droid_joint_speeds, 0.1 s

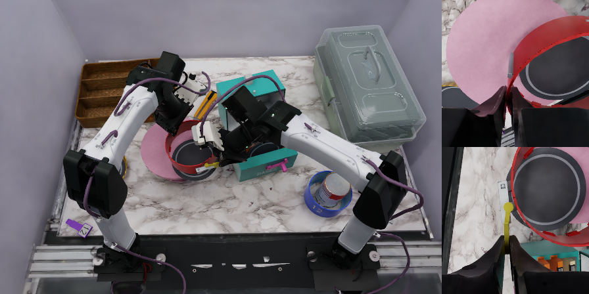R joints 48 98 90 -52 -32 -45, 216 42 196, -12 68 -72, 98 20 3, 5. L joints -21 101 99 -72 6 19, 330 174 185, 22 -19 -96, -65 -76 0, 4. Camera -156 38 956, 48 0 -88, -1 -100 -1

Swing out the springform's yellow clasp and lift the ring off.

[-0.05, 0.49, 0.67, -0.65, -0.18, -0.68, 1.00, 0.01, 0.03, 0.02, -0.01, 0.06, 0.11, 1.00]
